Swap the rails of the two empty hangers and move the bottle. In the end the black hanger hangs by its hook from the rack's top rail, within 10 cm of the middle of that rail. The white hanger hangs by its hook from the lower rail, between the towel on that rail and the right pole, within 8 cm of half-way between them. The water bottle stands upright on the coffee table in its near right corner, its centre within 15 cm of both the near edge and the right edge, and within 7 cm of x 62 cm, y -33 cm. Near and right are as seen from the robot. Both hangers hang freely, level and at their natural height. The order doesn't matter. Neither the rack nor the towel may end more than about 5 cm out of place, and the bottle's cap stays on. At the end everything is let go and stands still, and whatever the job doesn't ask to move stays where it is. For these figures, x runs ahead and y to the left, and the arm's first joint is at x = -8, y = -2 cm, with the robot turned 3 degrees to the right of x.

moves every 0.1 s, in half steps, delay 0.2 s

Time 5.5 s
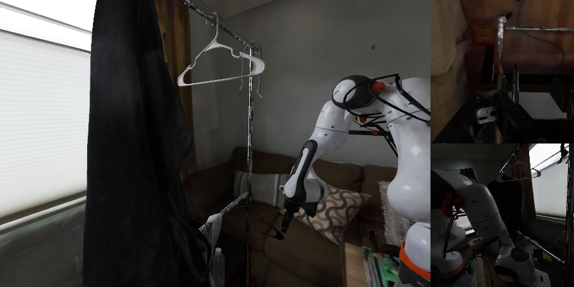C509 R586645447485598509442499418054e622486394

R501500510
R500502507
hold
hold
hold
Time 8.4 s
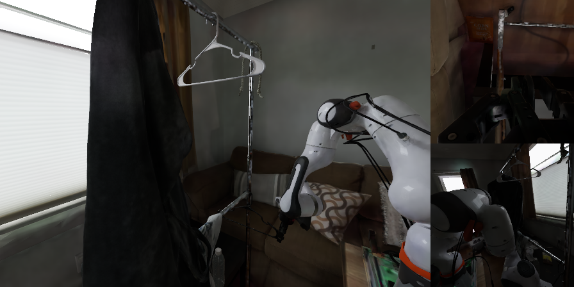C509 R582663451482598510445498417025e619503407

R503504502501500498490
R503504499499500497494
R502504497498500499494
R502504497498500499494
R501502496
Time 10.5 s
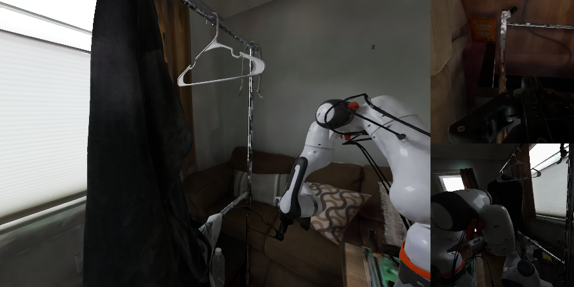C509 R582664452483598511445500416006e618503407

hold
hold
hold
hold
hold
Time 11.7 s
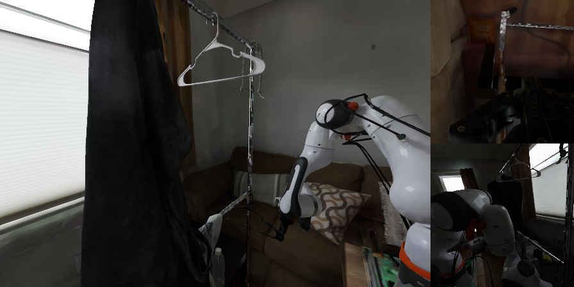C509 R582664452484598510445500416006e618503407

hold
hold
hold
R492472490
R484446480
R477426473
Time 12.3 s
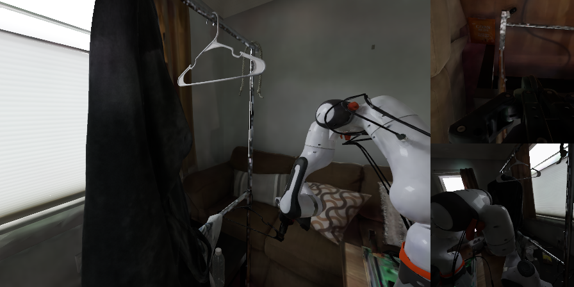C509 R583664452484598510445500416006e618502407

R470408469
R469404475
R472406477
R486422474
R498436470
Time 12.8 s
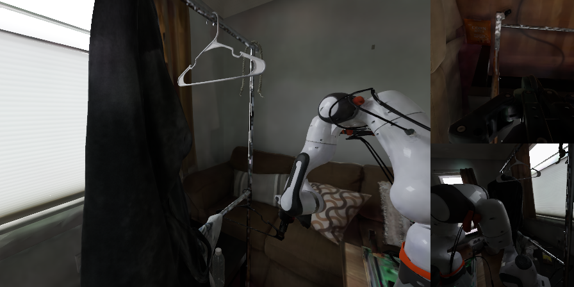C509 R581658447484598509446499416006e617497403

R521448461
R540454454505504503494
R556452451506502502494
R565450452507500500494
R557448461507498500494
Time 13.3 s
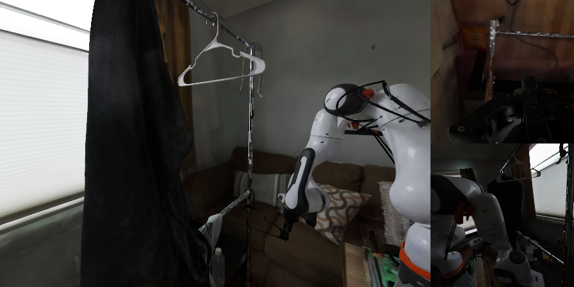C509 R585654439485599507445497416006e619491398

R553436466504492491494
R555424471502488482494
R541428481502488482494
R534418484500486478494
R533414483499486476494
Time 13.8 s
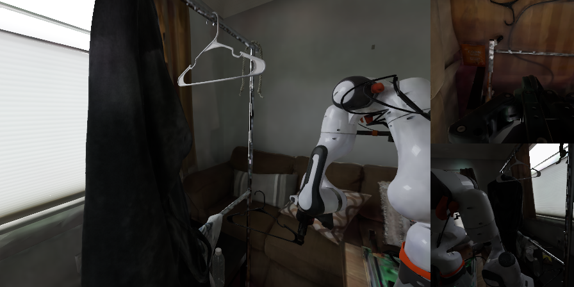C509 R598651429491600503446498416006e622485392

R538402479497484472494
R538390475497482472494
R536364466495482471494
R536344459495480471494
R529324459495480475494
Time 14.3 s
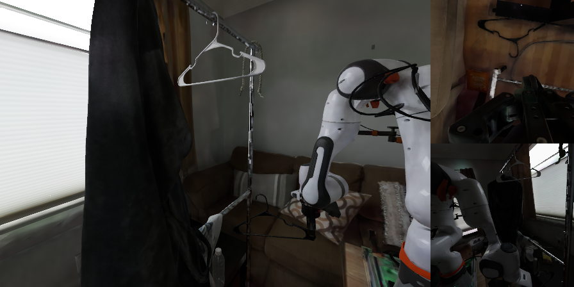C509 R609640424511599497456502410006e616475376

R510360471499488490494
R502356471502488494494
R501352469501484496494
R499334468498480496494
R490320472500478500494
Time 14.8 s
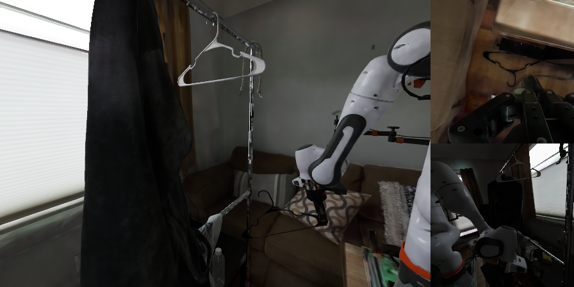C509 R618617418529595492466503406006e629466353

R483358482502482504494
R481356485503482507494
R479352484503482507494
R476334482500482507494
R463320480501484510494
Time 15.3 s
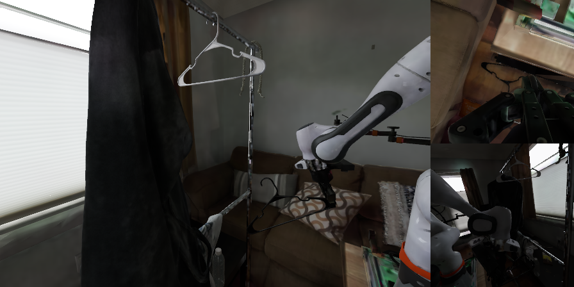C509 R621593414535593492474501403006e646466332

R460360484501488513494
R456360483502490516494
R450358482501494517494
R441340481501496520494
R425328482504500524494
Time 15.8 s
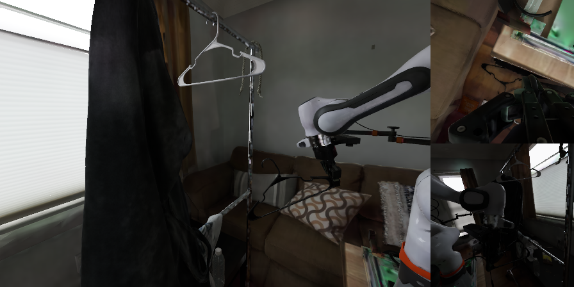C509 R620569411536593493479500402006e657471319

R435368486505498522494
R431368486504502524494
R421368486506506528494
R407350485505512532494
R419378488507510526494
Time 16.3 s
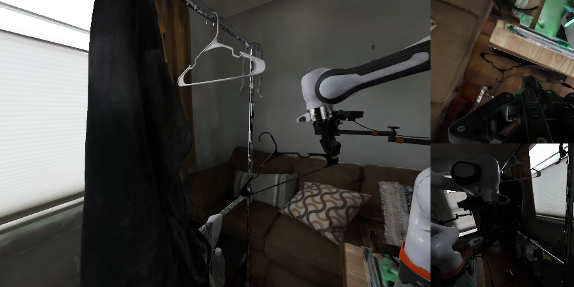C509 R613546409528596493476500403006e660473315

R416372486509512527494
R409368481509514527494
R398350477509516530494
R416378479508510524494
R413374479507510522494
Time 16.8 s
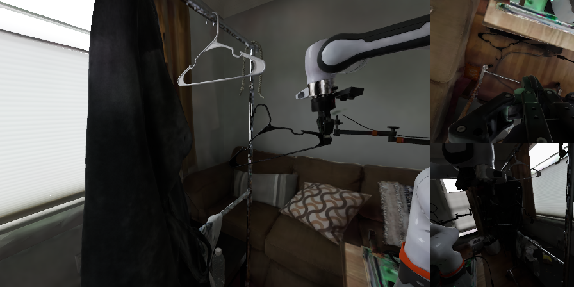C509 R603526408514599495467500406006e660473315

R408370476507512522494
R396352473508514524494
R411380475507510519494
R410374473507510519494
R407368470507510519494
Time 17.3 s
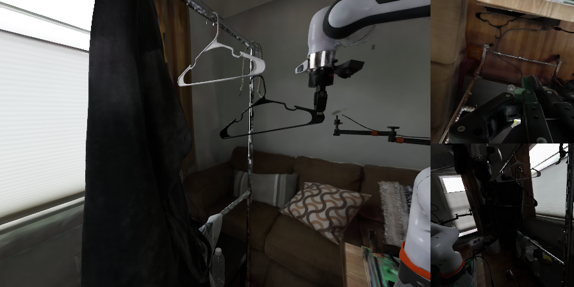C509 R592506405502600500458501409006e658472316

R397350464506512520494
R414378468503506517494
R410372465505506515494
R405368462506506516494
R395350456505508518494
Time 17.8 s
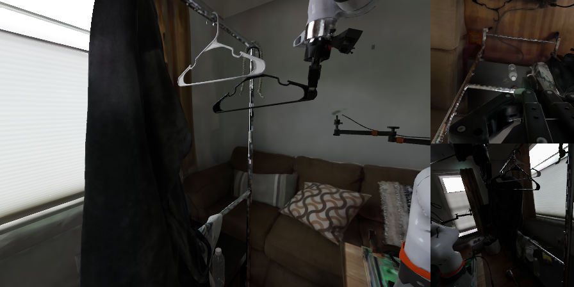C509 R581486401495600505450501414006e653470319

R414380460505504515494
R415384461503504514494
R417386463504504512494
R429408466502500511494
R442432472501496510494
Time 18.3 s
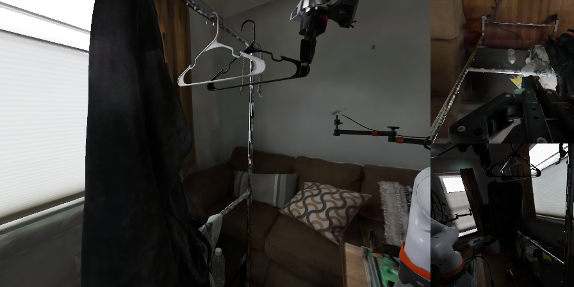C509 R571468397490599509443502418006e646467324

R456456476499494509494
R464470479499494509494
R468474476499492509494
R471476474499492509494
R476478477500494507494
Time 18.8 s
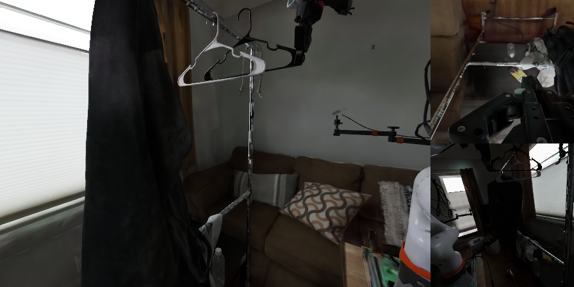C509 R566461396489599510441502419006e640465329

R484486485
R491494492
R496500499
R499504502
R501504503
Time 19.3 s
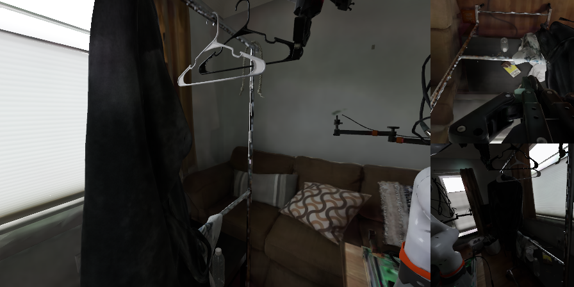C509 R563458393485598510444500417006e640465329

hold
hold
hold
hold
hold
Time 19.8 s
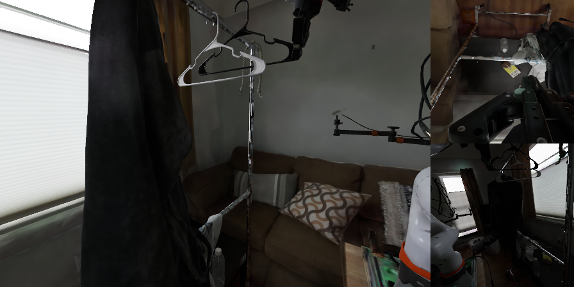C509 R562458393485598510444500417006e639465329

hold
hold
hold
hold
hold
hold
